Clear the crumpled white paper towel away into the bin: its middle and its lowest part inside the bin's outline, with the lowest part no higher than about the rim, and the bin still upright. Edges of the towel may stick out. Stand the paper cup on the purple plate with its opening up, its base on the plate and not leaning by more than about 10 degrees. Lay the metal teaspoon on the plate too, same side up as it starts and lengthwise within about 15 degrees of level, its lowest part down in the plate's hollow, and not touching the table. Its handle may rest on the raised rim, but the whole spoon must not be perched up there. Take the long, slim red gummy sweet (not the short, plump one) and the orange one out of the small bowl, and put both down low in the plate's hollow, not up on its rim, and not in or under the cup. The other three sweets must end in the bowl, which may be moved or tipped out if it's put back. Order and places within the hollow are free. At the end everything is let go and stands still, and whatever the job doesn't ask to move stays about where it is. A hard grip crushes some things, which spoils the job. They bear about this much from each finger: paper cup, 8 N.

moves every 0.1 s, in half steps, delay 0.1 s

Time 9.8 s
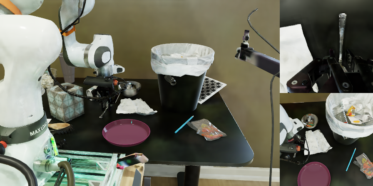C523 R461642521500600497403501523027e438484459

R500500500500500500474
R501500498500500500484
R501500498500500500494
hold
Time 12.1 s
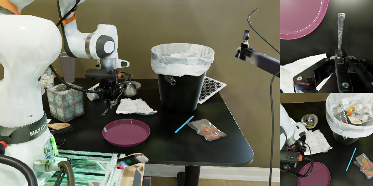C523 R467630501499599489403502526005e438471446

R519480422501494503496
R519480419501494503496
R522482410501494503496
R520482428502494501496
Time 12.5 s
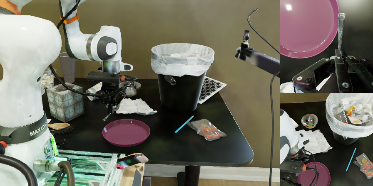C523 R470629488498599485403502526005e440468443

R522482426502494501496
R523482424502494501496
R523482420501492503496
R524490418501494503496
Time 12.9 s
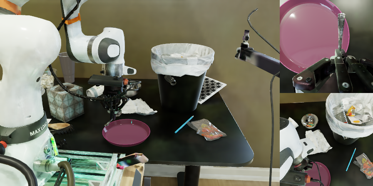C523 R473629477497598481403502526005e442466440

R523496427501494503496
R516496449503494502496
R512508467506494502496
R509516482507494500496
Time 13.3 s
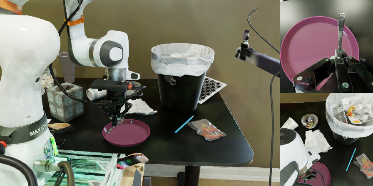C523 R476630466496597478403502526005e444466438

R508522488507494500496
R506520494507494500496
R506524499507494500496
R505524503507494500496
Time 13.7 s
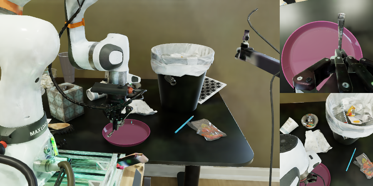C523 R476633463496598478403502525005e445467438

R504524505506494502496
R503524507506494502496
R506524509506496502496
R507524512507496500496
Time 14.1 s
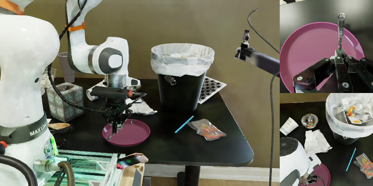C523 R476635462496598478403502525005e446468440

R509520513507496500496
R507516514506496502496
R507510514506496502496
R507508514506496502496
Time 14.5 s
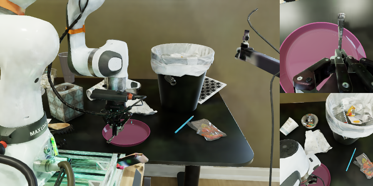C523 R476638461497598478403502524005e447470442

R507506514508498503496
R507504514508498503496
R507504512506498502496
R506502506
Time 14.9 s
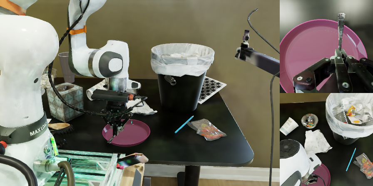C523 R477638463496598480403501524005e448470442

R501502503
R496502502
hold
hold
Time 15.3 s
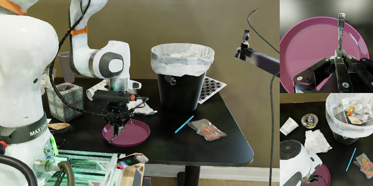C523 R477638463496598481403501523005e449471442

hold
hold
hold
R501498498500500500515
R501498498500500500515
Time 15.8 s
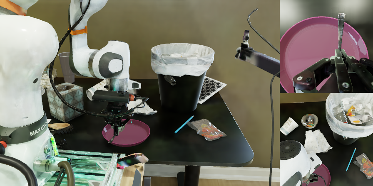C523 R477639463496598481403501523005e449471442

R501498498500500500514
R501498498500500500505
hold
hold
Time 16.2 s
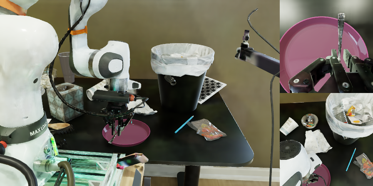C523 R477639463496598481403501523020e448471442

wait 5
R500472500
R500444500
R498426511
R492414516
R486424536502496501500
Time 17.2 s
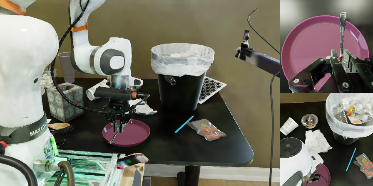C523 R479634465496598482403501524020e447468439

R484436551503492499500
R484456568504492498519
R487470582504492498519
R490480586503492499517
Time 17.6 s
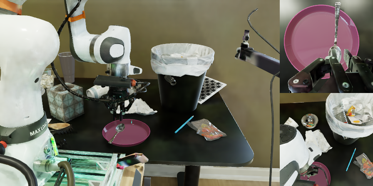C523 R478626473497599486402500521026e444464434

R490486593503494499507
R492490597503494499500
R492496602503496499500
R490502574
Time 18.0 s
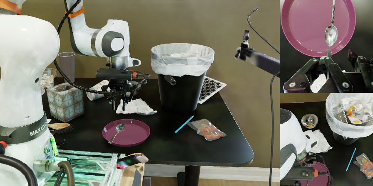C523 R478622486499600491401500516039e442464435

R489506576500498500500
R489506581500498500500
R490504593502498501500
R488502604502498501500
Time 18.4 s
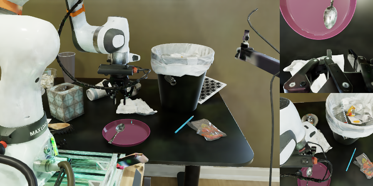C523 R478621497500600494401501513038e442466438

R488504607503498502500
R489506602502498501500
R488510597502498501500
R489514588502498501500
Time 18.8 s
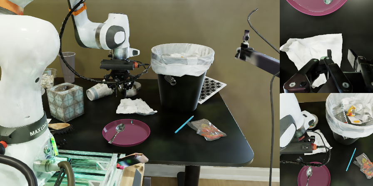C523 R478619512500600499401501510038e443469442

R488516566
R487530549
R488538537496500502500
R487538527
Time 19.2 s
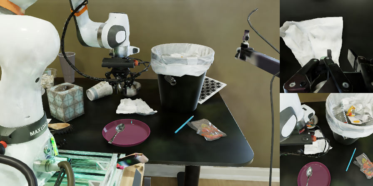C523 R479620521501600501400501508038e443472446

R487540520
R487538516
R488536511
R488534511
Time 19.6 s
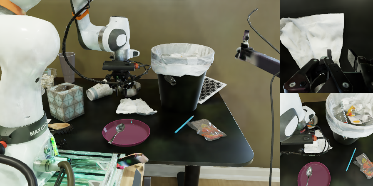C523 R479624522500600500400500508038e444475449

R488534511
R489534514
R489532514
R490526512
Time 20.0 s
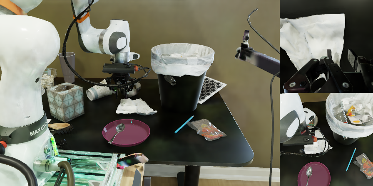C523 R478627522500600499400500508038e445477451

R490520512
R490516512
R490512512
R488512511
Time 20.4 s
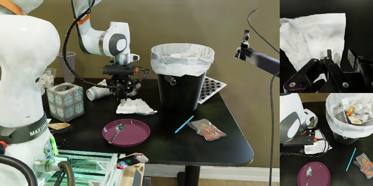C523 R478629523500600499400500508038e445478452

R490512508
R494510506
R498506503
hold
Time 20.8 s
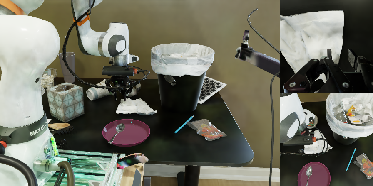C523 R477630524500600499400500508038e445479453

hold
hold
hold
hold
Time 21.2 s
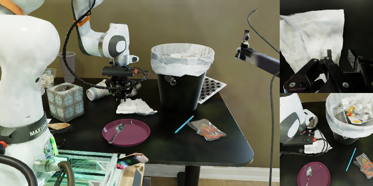C523 R477630524500600500400500509038e445480453

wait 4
R499498497
R499498497
R500498496
R500498496
R502498497
R500498496
R500498496
R500498496
R499504497
R498508499
R497512501
R496518502501502498500
R497522505
R497526505
R498528506
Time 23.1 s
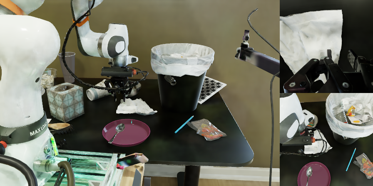C523 R476631524500600500400500509038e445480453

R500530507
R499528509
R501530510
R501530513500502500500
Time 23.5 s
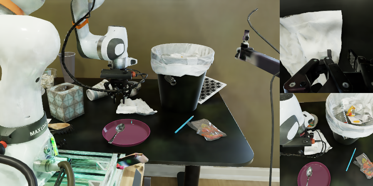C523 R476634523500600499400500510038e445481454

R501530513
R502532516
R502532516
R504530517
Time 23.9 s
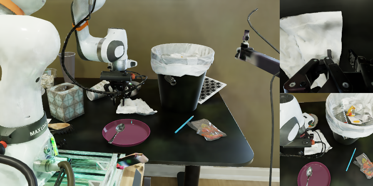C523 R475636523500600499401500510038e445483455

R502532516
R502532516
R502534516
R501534517
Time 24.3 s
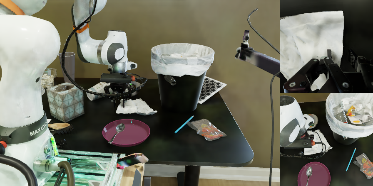C523 R476638523500600499401500510038e445485457

R501534517
R501534517
R501536517
R499536516
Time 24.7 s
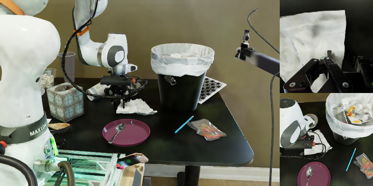C523 R476641523500600499401501510038e446486458

R499534516
R500500500500500500500
hold
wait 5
R498502499500500500462
